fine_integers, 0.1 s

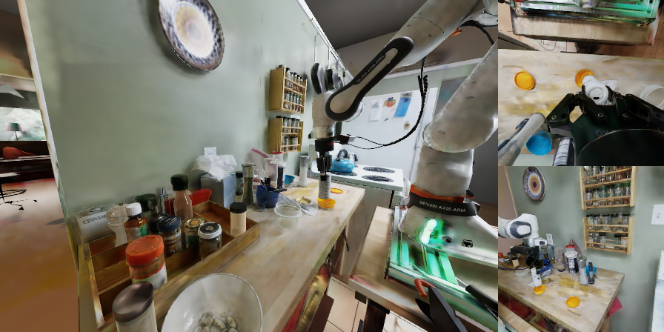R 318 28 138, -14 0 -99, -5 100 0, 50. Camera 109 742 316, 67 -72 -19, -73 -68 1
31785,2825,13789,705,-30040,1,5041

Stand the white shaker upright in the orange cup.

30995,1436,13404,956,-30290,65,989
